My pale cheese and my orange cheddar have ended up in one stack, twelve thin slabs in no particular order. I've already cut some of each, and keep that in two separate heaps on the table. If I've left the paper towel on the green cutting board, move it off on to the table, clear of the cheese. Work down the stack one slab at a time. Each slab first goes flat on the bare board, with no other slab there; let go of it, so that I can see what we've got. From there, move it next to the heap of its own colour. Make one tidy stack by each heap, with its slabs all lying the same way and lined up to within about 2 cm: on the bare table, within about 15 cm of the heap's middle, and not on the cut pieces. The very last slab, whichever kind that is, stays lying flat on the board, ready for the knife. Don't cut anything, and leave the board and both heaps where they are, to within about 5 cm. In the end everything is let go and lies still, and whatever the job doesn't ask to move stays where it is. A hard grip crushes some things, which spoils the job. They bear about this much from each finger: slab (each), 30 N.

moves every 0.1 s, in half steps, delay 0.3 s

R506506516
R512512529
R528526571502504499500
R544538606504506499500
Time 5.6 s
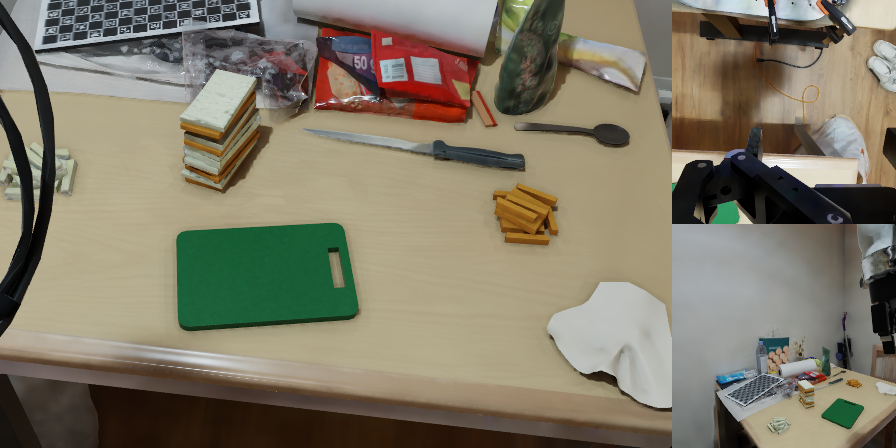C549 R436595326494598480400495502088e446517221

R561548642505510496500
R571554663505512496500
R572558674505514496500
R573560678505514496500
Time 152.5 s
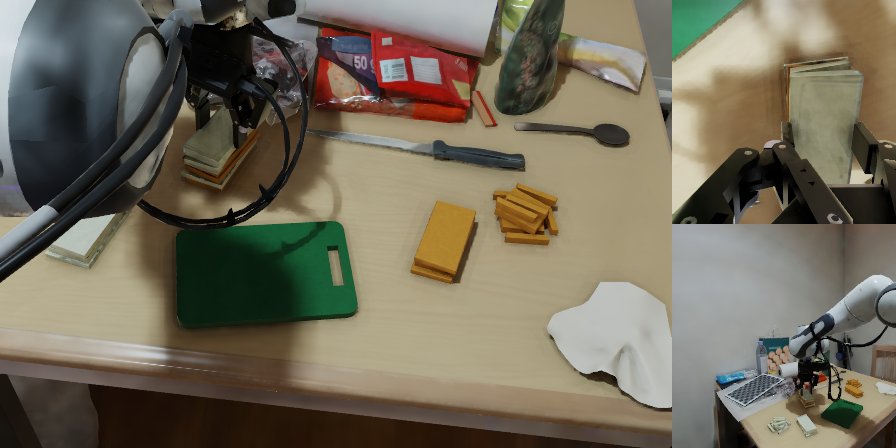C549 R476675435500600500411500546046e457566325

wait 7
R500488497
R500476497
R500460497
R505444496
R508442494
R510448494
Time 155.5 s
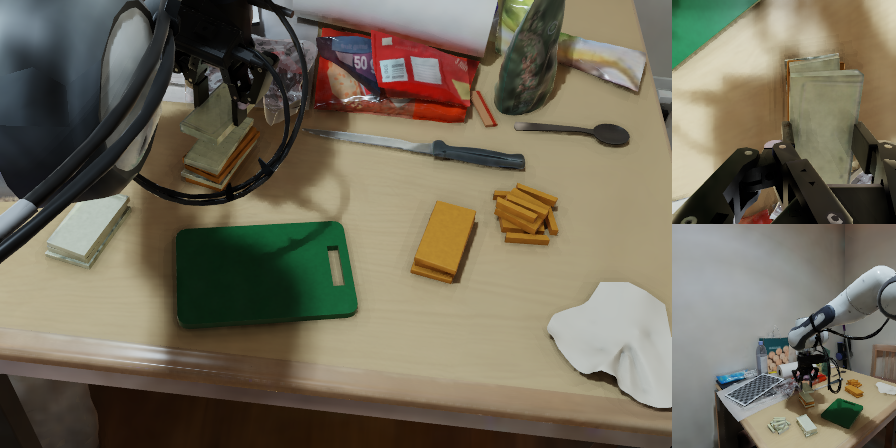C549 R476666435500600499411501546046e456562323

hold
R504500486
R510504471
R525508430503496500490
R538510395503494500490
R550514360504490502490
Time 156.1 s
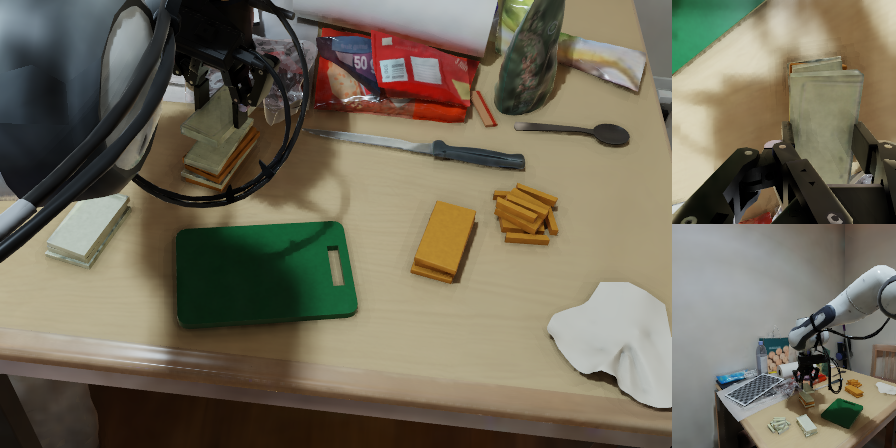C549 R477666434500600498411501546046e456560322

R554514337504488502490
R552520337504488502490
R547524344503488500490
R536534371503488500490
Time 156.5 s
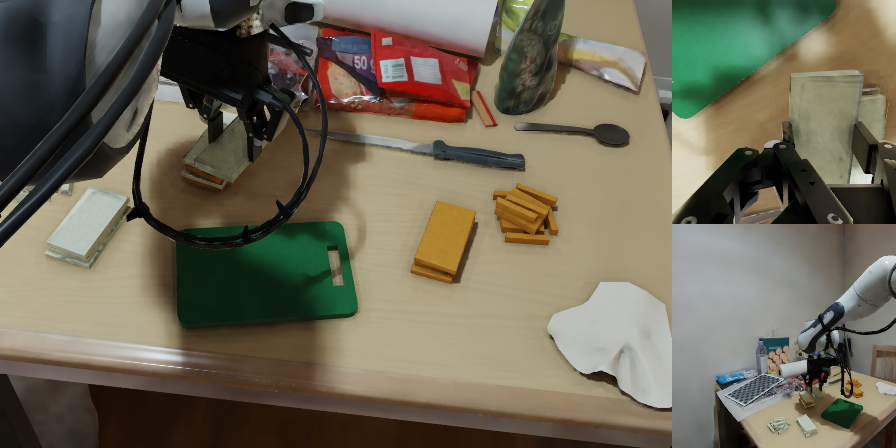C549 R483669421500600498411501545046e458551317

R529542398506490501490
R520548439506492501490
R514552470506494501490
R509542495506496501490
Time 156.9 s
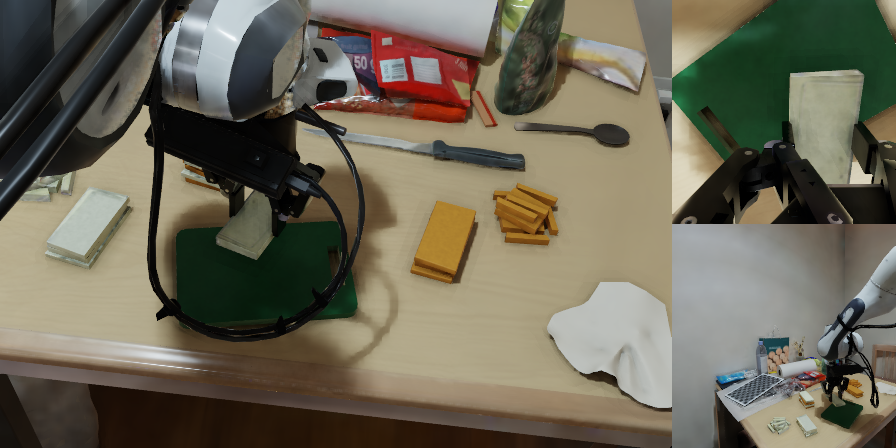C549 R490674399500600497409501542046e460540309

R507536512506496501490
R508526519506496501490
R511520522506496501490
R514514523506496501490
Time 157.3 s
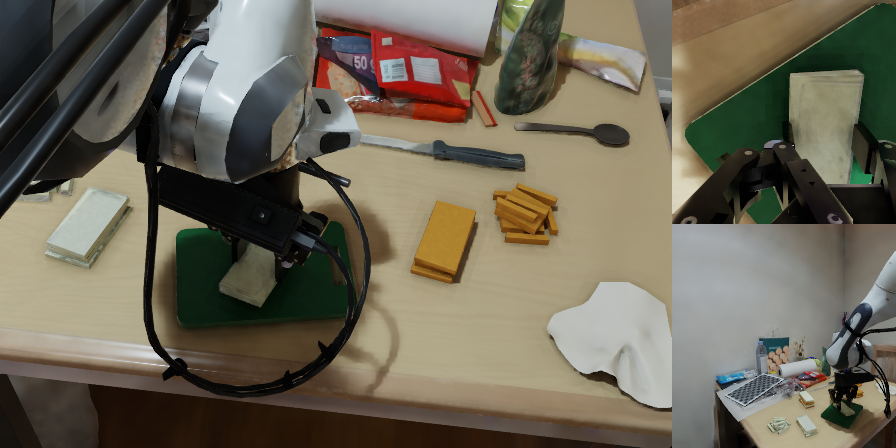C549 R491680390500600497409501541046e461539307

R514512523506496501490
R514512523506498501536
R512512521506498501536
R510510518504500502535
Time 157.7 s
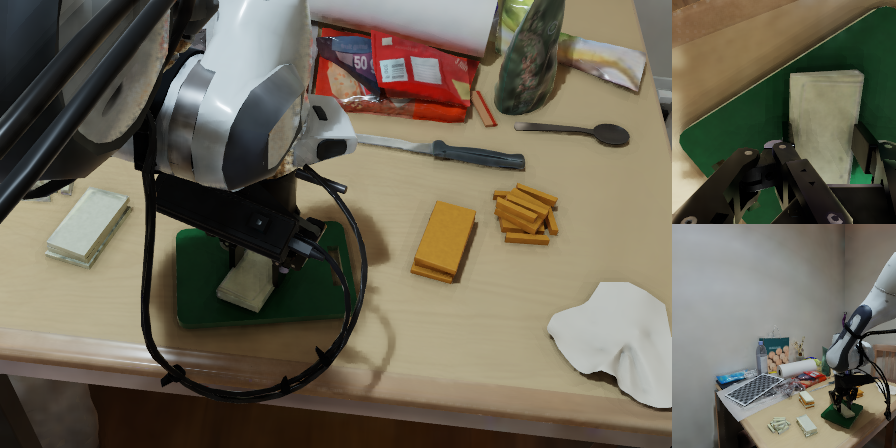C549 R490682390500600497409501540046e461540308

R506506513501500502525
R502504509501500502515
R498500504500500500505
hold
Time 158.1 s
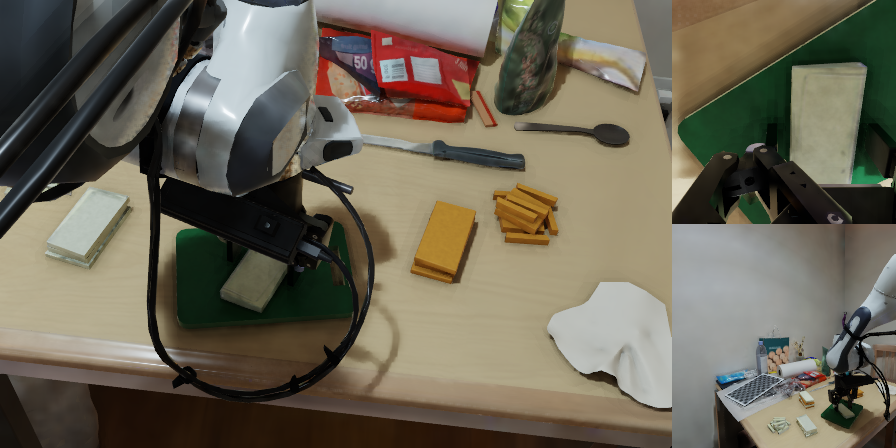C549 R492683392500600500408500539072e462541309

R497498497
R497498497
R497498497
R497498497
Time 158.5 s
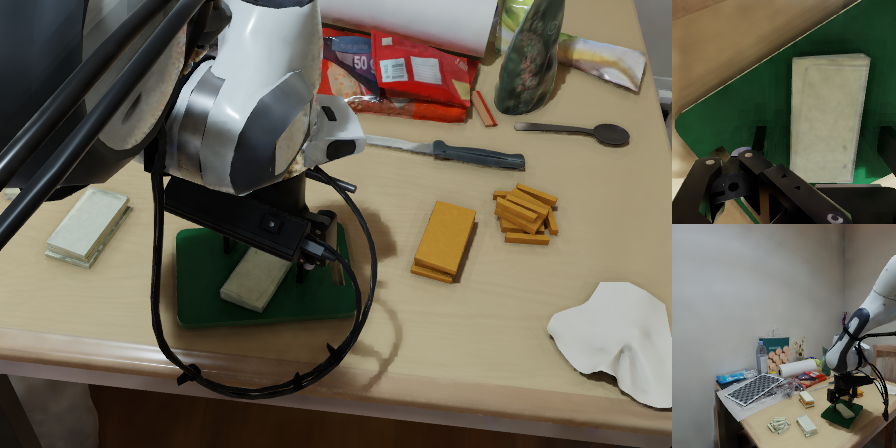C549 R492684393500600500408500539082e462541309

R497498497
R497498497
R499484496
R499470496
R499450496
R498432494
R497432490
R498440486
R499460483
R500476479
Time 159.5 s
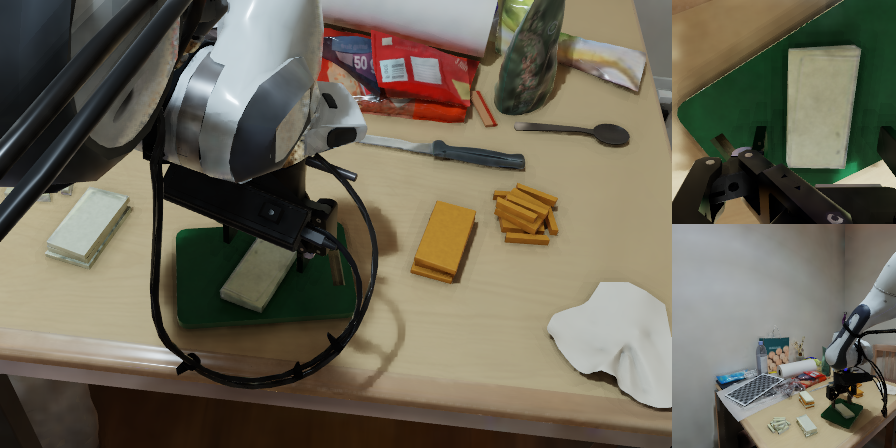C549 R492679395500600501408499539081e462540308

R500488479
R502492477
R502492477
R500490479
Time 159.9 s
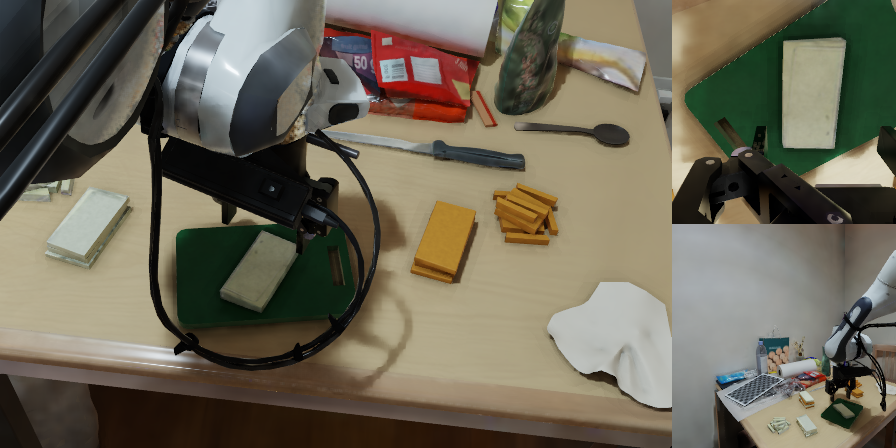C549 R492674396499600502408499539081e461537306

R500490482
R500490487
R501492492
R502496496
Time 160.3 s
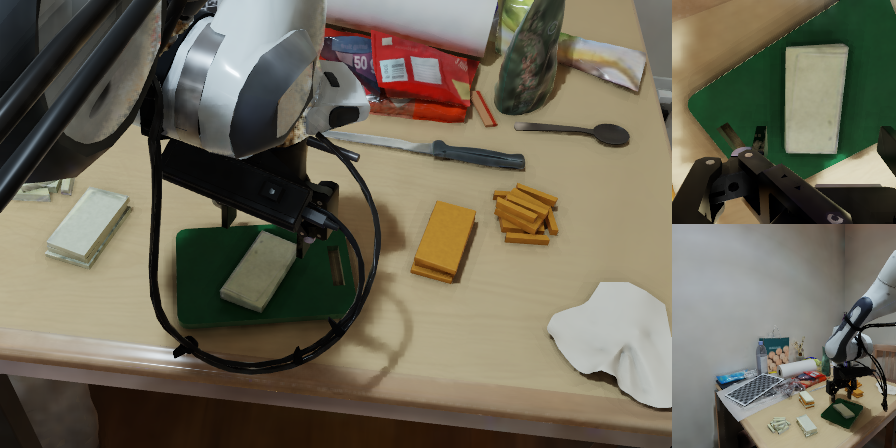C549 R492674394499600501408499539081e461537305

hold
hold
R500504503
R500504503
